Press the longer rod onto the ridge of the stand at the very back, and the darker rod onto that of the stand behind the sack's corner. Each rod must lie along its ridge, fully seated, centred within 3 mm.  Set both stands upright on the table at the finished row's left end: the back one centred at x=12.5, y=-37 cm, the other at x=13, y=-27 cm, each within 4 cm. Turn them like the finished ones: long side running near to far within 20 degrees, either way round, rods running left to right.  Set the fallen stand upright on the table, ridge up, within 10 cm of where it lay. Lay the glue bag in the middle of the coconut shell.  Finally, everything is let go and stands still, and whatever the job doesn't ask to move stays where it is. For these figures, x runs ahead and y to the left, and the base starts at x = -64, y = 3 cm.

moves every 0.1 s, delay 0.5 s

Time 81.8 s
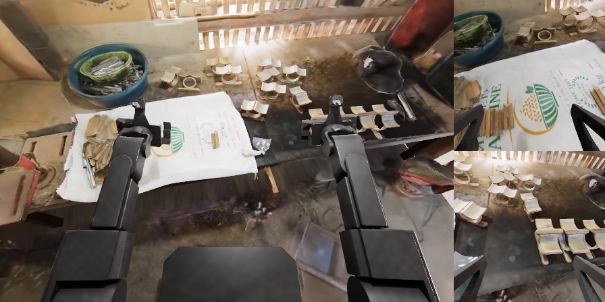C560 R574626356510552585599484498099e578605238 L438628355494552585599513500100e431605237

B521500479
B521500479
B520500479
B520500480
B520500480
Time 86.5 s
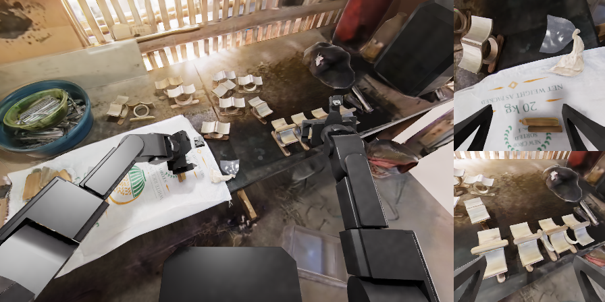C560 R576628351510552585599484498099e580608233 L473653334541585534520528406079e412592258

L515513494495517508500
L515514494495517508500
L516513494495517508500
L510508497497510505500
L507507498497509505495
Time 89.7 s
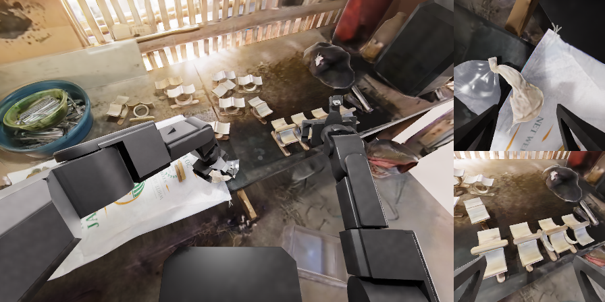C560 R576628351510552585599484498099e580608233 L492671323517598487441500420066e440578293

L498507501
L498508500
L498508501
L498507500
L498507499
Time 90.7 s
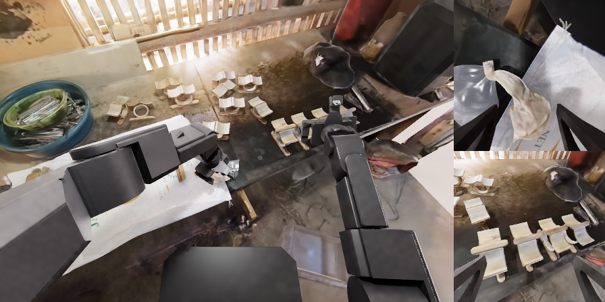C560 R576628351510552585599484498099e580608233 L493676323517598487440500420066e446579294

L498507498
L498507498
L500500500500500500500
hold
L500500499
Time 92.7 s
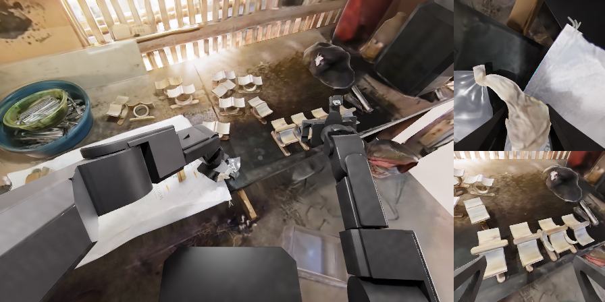C560 R576628351510552585599484498099e580608233 L494679324518598488439501420040e450578294

L498465503
L506462504502500496500
L514472505502501495500
L513487504502502496500
L507496503
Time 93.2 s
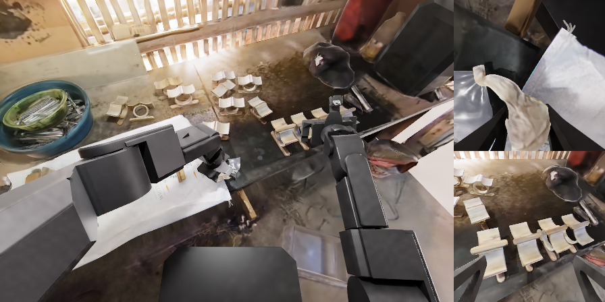C560 R576628351511552585599484498099e580608233 L493676323515598486440498420040e448578294

L507496502
L507496503
L507496503
L504497502
L503498503
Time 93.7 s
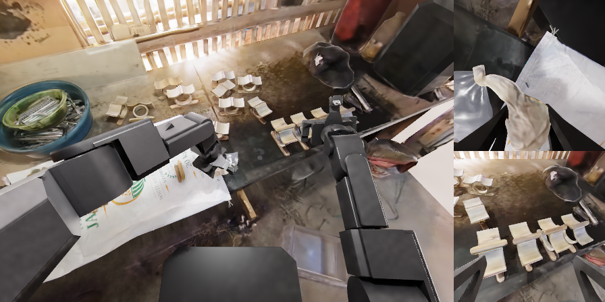C560 R576628351510552585599484498099e580608233 L492667323516598486440498420040e439578293

L502498502
L500499502
hold
hold
L487499495
L473498488500499499500
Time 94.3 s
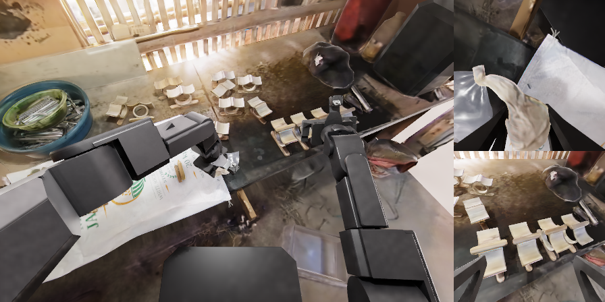C560 R576628351510552585599484498099e580608233 L493666323516598487440499420040e438577293

L461499483
L469504483498498501500
L477504480
L481500480499499498500
L472499478
L471504483e473497488
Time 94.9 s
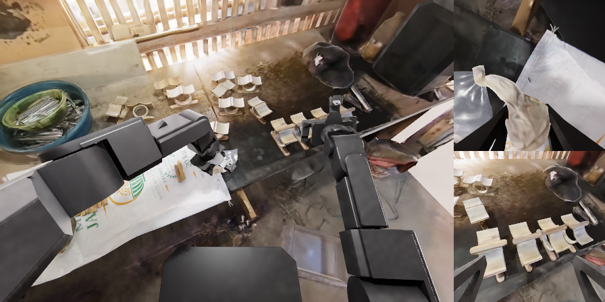C560 R576628351510552585599484498099e580608233 L488663324518598489439502420040e433577292

L473503483e476494489
L472501481499500500500
L469498480
L472503481
L474505480498499501500
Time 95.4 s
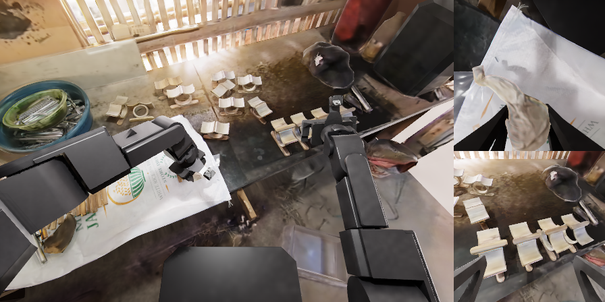C560 R576628351510552585599484498099e580608233 L473663318517598489442501419040e418577285

L475503480
L468501476498499500500
L469504481498498502500
L472505481
L474503480
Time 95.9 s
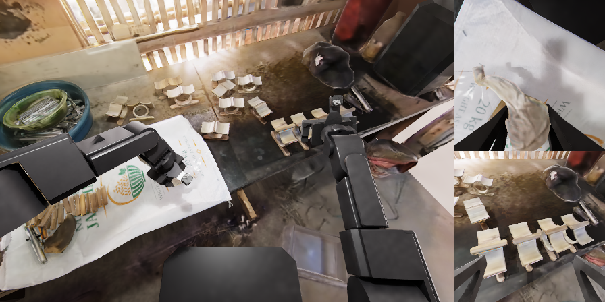C560 R576628351510552585599484498099e580608233 L459661313517598490443501418040e406572279

L467503475
L469505479498499502500
L471506480498499502500
L473505479498499500500
L466505475
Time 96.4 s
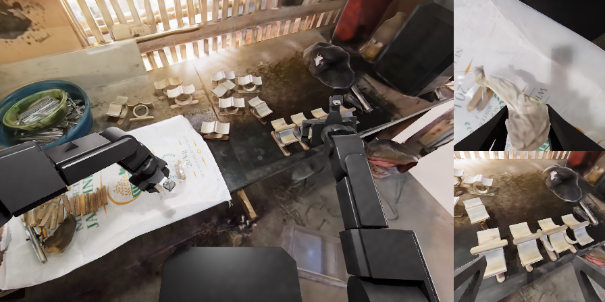C560 R576628351510552585599484498099e580608233 L449660308519598490445503417040e397569273

L468505479498499503500
L470505480498499502500
L473505479
L465507474497499501500
L468506477497498503500
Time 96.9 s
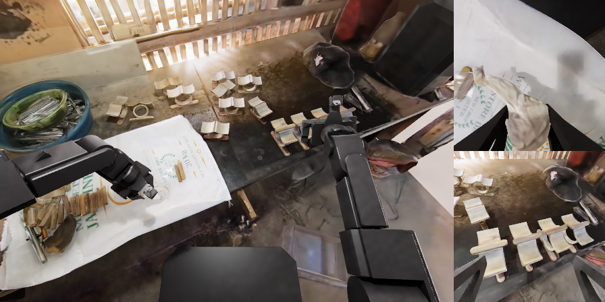C560 R576628351510552585599484498099e580608233 L436660302520597491445503416040e389564268

L469507480498499503500
L468507480
L461508474497498501500
L464508477497497503500
L462509480497497504500
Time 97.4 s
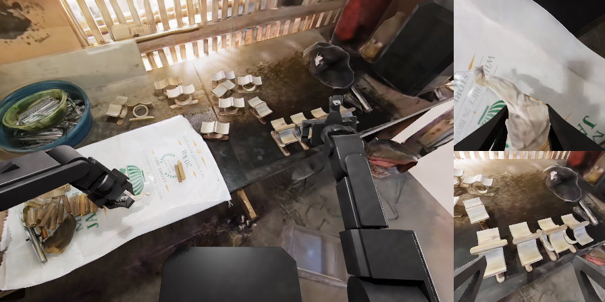C560 R576628351510552585599484498099e580608233 L422660296520598490447503415040e382558262

L464509480498498502500
L457510475497498503500
L461508477497498504500
L461508479497497504500
L464508479498498502500
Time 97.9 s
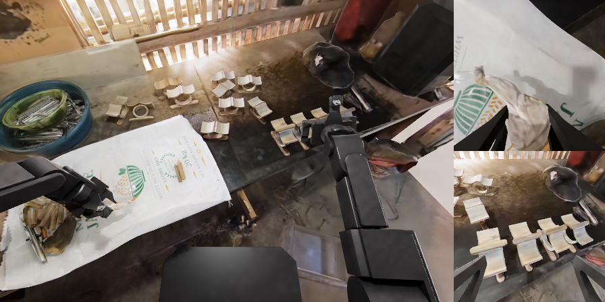C560 R576628351510552585599484498099e580608233 L410660291521597491448503415039e377553257

L456510474497497503500
L461508476497497504500
L460507478497497505500
L462508479498499502500
L454509474497498503500
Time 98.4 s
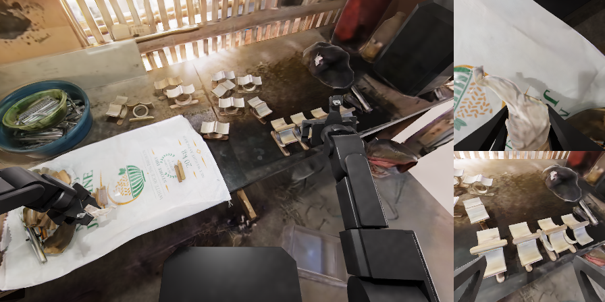C560 R576628351510552585599484498099e580608233 L399662286522597492448505415039e375550253

L459507475496497505500
L462506477497497505500
L467507481498498502500
L464508478497498503500
L465508478497498504500
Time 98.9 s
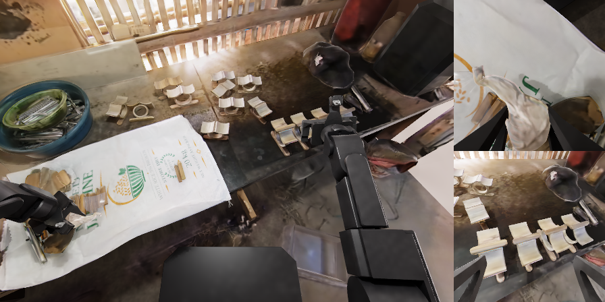C560 R576628351510552585599484498099e580608233 L386664281523597492449505414039e374549251

L473507481498498503500
L480505484498499503500
L486508486497499503500
L489510488497499502500
L488512488498499502500
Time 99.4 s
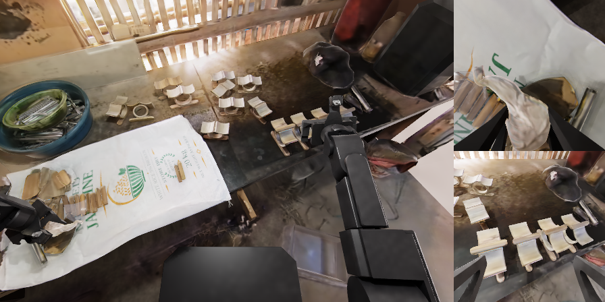C560 R576628351510552585599484498099e580608233 L373666276522597492451504413039e373549249

L492513488
L492513486497500502500
L491511487497500502500
L491510488497499502500
L492508488498499502500
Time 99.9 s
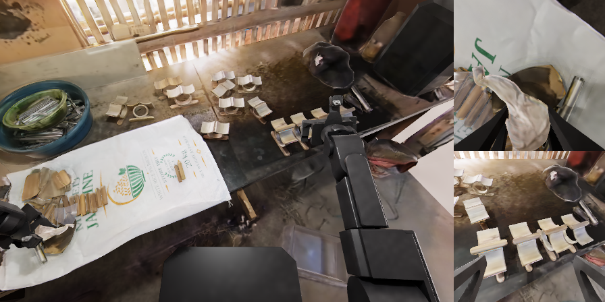C560 R576628351510552585599484498099e580608233 L367667274520598493453503412039e373550249

L493506488
L494504488
L494504490
L494504490
L496503492
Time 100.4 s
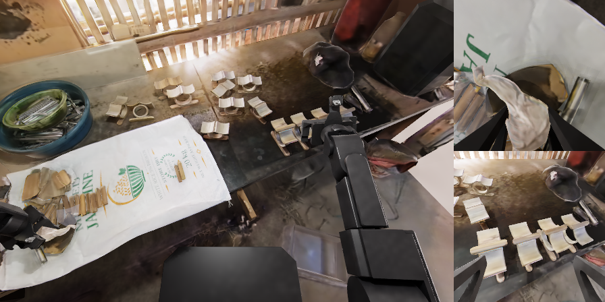C560 R576628351510552585599484498099e580608233 L366671274520598493453503412039e375553250

L499502495
L500501498
hold
hold
hold
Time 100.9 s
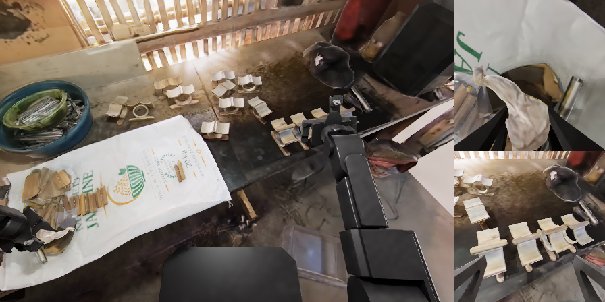C560 R576628351510552585599484498099e580608233 L365672271519598492453501412039e375554249

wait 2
L501503499
L502506498
L502506497
L501505498
L499504499
L498504500
L499505500
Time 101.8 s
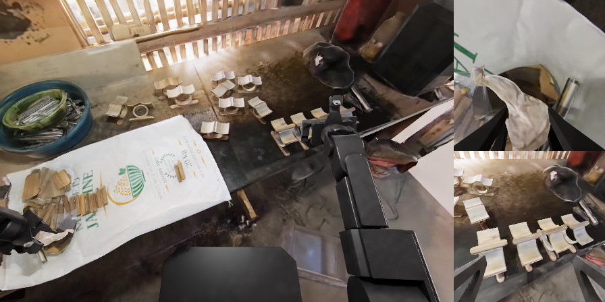C560 R576628351510552585599484498099e580608233 L365672270519598491453501412039e375554249

L499505499
L498504499
L498504499
L498504500
L499504500
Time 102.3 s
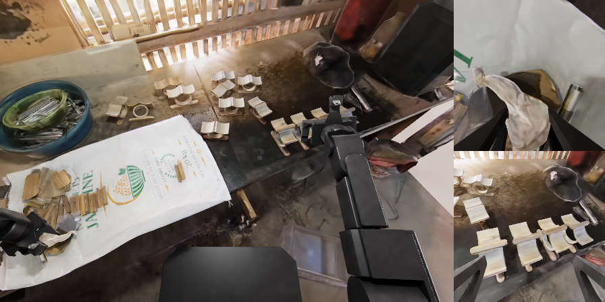C560 R576628351510552585599484498099e580608233 L366675270519598491453501412039e376557250

L499504500
L500500500
hold
L501499500
L500498500
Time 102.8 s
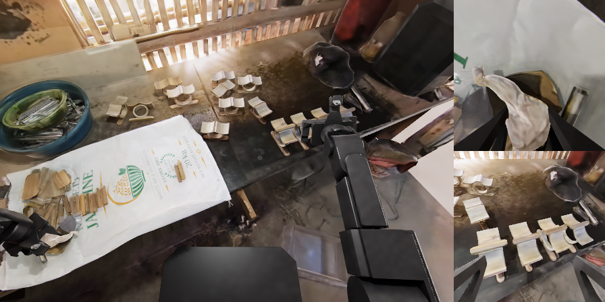C560 R576628351510552585599484498099e580608233 L366677270519598491453501412039e378559250

L500497500
L501498500
L502499501500500499519
L503499501500500499519
L501498501500500499513
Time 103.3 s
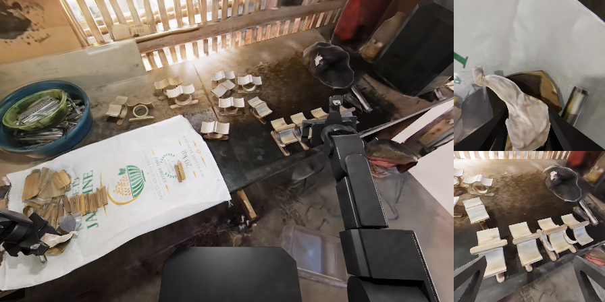C560 R576628351510552585599484498099e580608233 L365677270519598491453501412039e378559250

L501498501
L502499501
L502500502
L502500502
L501482501
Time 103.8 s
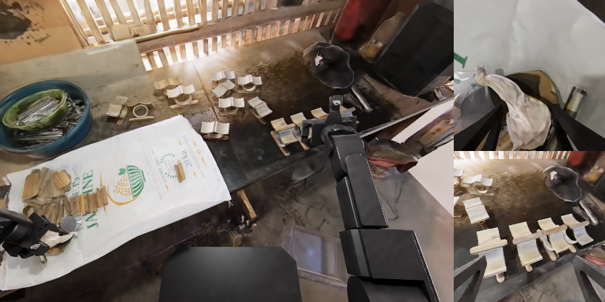C560 R576628351510552585599484498099e580608233 L365677269519598491453501412056e377558250

L500464501
L498451503
L497451506
L507471511503501498500
L509489511503501498500
L507500509
L505500508
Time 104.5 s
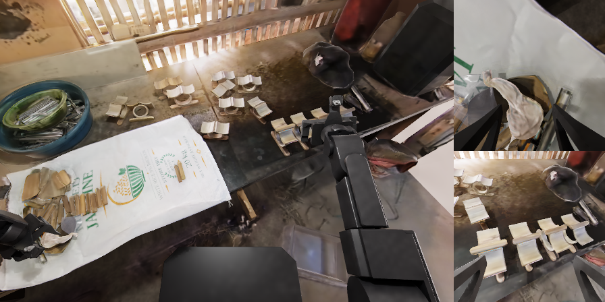C560 R576628351510552585599484498099e580608233 L366669267519598488453498412057e374552248

L503500508
L503500508
L503500507
L501500505
hold
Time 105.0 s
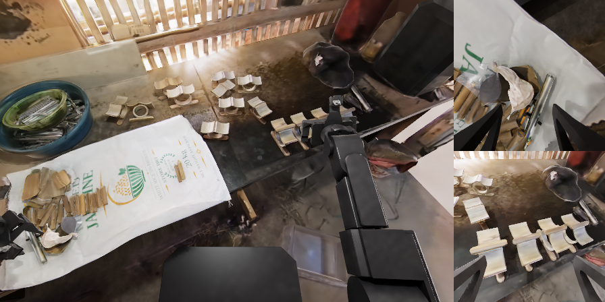C560 R576628351510552585599484498099e580608233 L364659266518598489452499412057e370541244

hold
hold
hold
hold
L504502505502500499500e501502500
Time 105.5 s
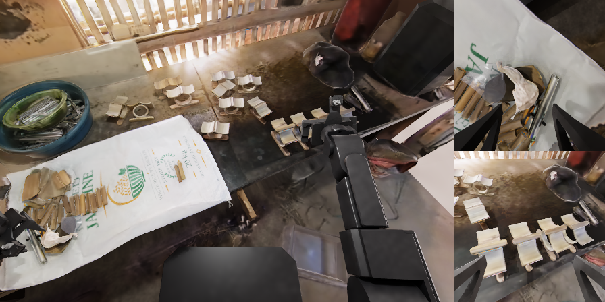C560 R576628351510552585599484498099e580608233 L365659268519598490453500412057e370542245

L519507520506499497500e503508502
L541513539512498494500e506518504
L566517557517497490500e510528506
L588515570521494486500e514537506
L601508576523491483500e518544505
L607496579524487481500e523548503
L606481582525482479500e527551501
L599467579524477476500e532553498
L586457572521473474500e537554494
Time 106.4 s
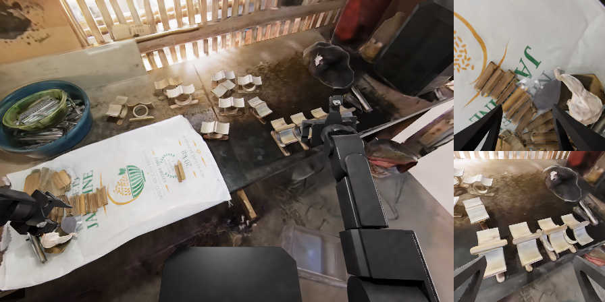C560 R576628351510552585599484498099e580608233 L382662290526596513459523412057e373549247

L567451561516469474500e542553490
L547450550511466472500e545551486
L529454537507465471500e548547483
L512464523503465471500e550542481
L500476510499467471500e550537479
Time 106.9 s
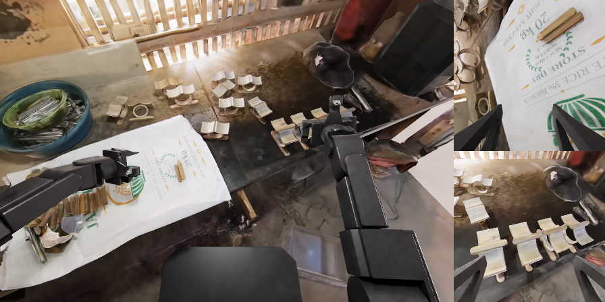C560 R576628351510552585599484498099e580608233 L430653334540566563504567426057e386572249

L492488499495469472500e549531478
L488497491493473475500e546526479
L489502486493478478500e541520480
L490506484493482482500e534515482
L493508484494487486500e525510485
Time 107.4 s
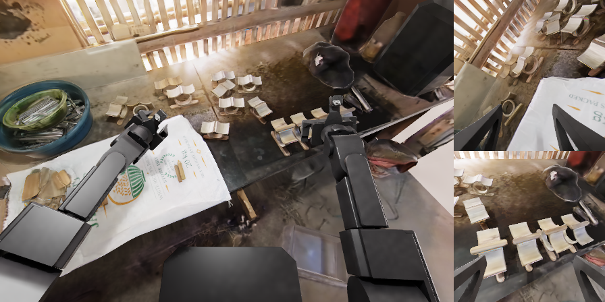C560 R576628351510552585599484498099e580608233 L446631357515541590574556462057e409595244

L496506488497492492500e514506489
L497504492499497497500e505502492
L499504494
L499504494
L500504494
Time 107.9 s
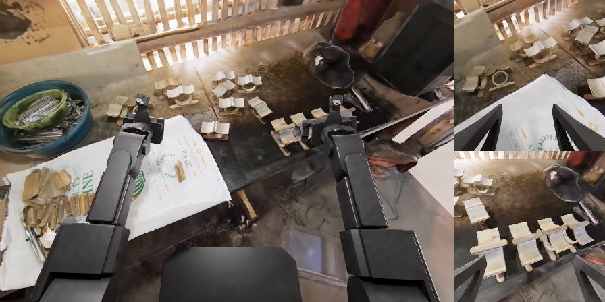C560 R576628351510552585599484498099e580608233 L442629355496550586598518494057e429606237

L501504494
L500504495
L500502498
hold
B505500506
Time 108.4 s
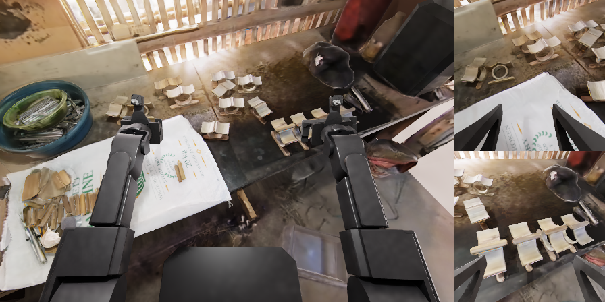C560 R576628351510552585599484498099e580608233 L440630353494551586599513499057e432607235

B509502512
B512503517
B515504519
B516505521
B516505521
B516505520
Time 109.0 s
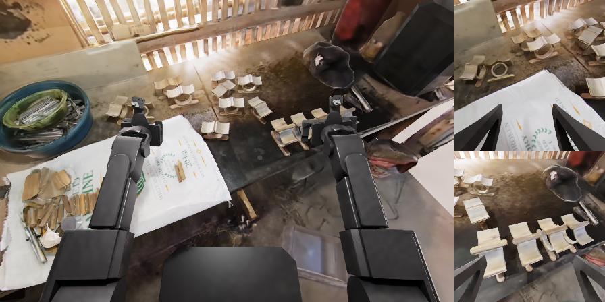C560 R576628352510552585599484498099e579608234 L440631352494552585599513499057e432608234

B516505520
B516504520
B516504520
B516504521
B516504521
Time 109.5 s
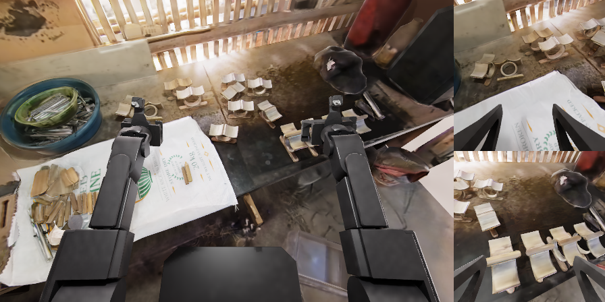C560 R575627354509552585599484499099e580606236 L440629353493552585599513500057e433606234

B516505521
B516505521
B516505520
B516505520
B516505520
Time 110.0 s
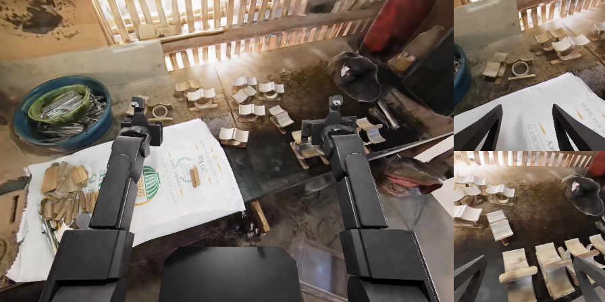C559 R575622351511552585599484497099e578602232 L440625352495552585599513498057e430602234

B516505520
B516505521
B516505520
B516505520
B515505520
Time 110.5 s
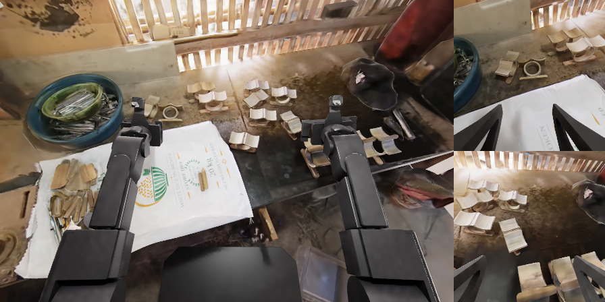C559 R572625354509552585599484499099e576604236 L436627353493552585599513500057e429604235

B515505521
B515506521
B515506521
B516507521
B516507520
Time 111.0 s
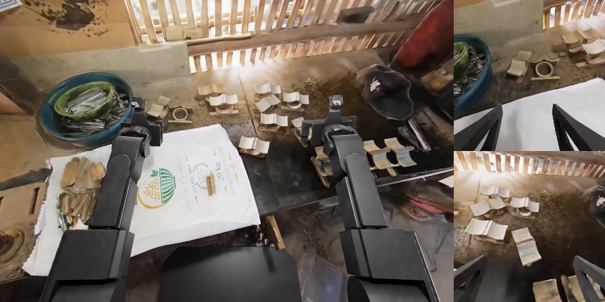C561 R574627349510552585599484498099e578606231 L439629350494552585599513499057e431606232

B516507520
B516507520
B515507520
B515507521
B515507521
